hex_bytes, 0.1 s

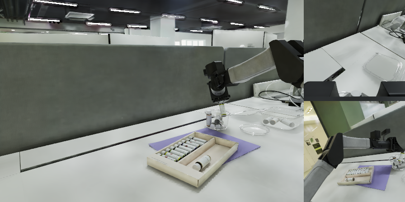R 328 212 926, 34 35 87, 93 -24 -26, 18. Camera 330, -1 21 98, 100 3 0

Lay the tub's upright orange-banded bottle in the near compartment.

8D181878D820832807F22
